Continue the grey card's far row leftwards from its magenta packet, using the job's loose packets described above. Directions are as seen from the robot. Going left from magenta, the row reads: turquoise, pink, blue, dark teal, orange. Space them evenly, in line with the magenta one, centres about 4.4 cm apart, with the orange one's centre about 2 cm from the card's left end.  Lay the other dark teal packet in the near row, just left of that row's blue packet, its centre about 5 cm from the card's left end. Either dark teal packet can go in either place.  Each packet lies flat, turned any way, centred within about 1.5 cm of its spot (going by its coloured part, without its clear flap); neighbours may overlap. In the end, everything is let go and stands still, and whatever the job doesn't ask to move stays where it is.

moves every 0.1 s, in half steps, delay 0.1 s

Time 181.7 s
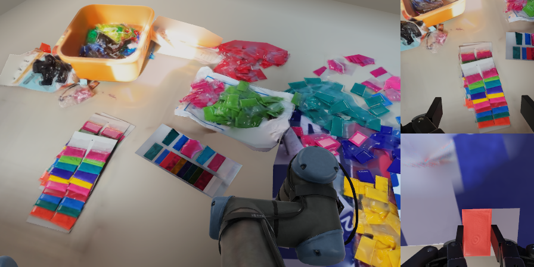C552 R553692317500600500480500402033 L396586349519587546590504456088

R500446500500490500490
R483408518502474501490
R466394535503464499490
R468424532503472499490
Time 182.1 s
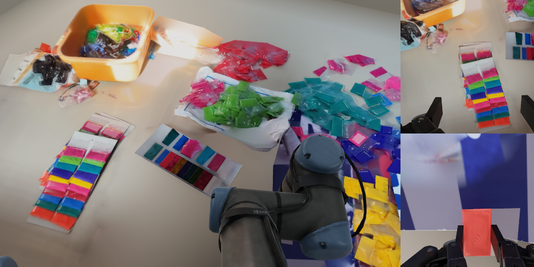C552 R551681318500600499489499401033 L396586349519587546590504456088

R485468514500488500490
hold
hold
hold
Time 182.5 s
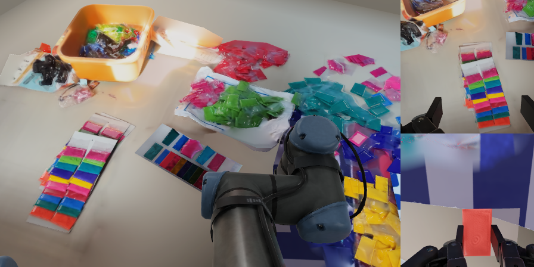C552 R548675321500600500498500400033 L396586349519587546590504456088

R498496511
R487496533500492500490
R470494564500484500490
R450494597500472500490
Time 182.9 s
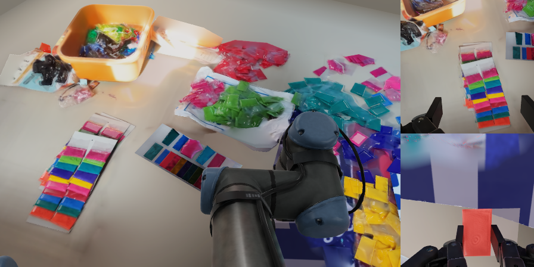C552 R547674324500600500501500400033 L396586349519587546590504456088

R434494624500466500490
R414498642500458500490
R396502654500454500490
R377506658500450500490
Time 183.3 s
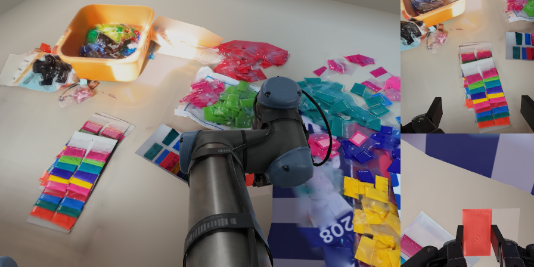C552 R535673347500600500523500403033 L396586349519587546590504456088

R363512656500448500490
R349518649500448500490
R343524632500448500490
R339528617500448500490
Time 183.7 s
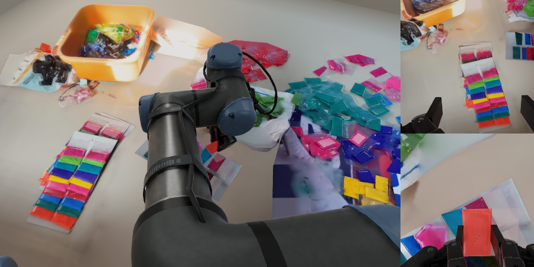C552 R510675375500600500553500415033 L396586349519587546590504456088

R344530599500450500490
R352532580500456500490
R369532560498462499490
R389528545498468499490
